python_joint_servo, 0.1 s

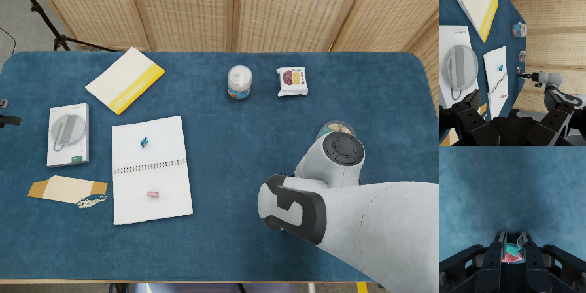R joints 21 15 -13 -148 11 163 148, 435 -206 23, 0 0 -100, 27 96 0, 19. L joints 39 65 16 -55 -64 58 2, 551 536 158, 7 -96 -26, 2 -26 97, 85. Camera 234 -14 824, 37 3 -93, 7 -100 -1
right.servo_j([0.365, 0.269, -0.225, -2.590, 0.199, 2.844, 2.583])
right.gripper.move(0.019)
left.servo_j([0.681, 1.138, 0.281, -0.954, -1.120, 1.015, 0.042])
left.gripper.move(0.085)

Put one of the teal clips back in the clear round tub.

right.servo_j([0.388, 0.162, -0.269, -2.606, 0.113, 2.759, 2.595])
right.gripper.move(0.000)
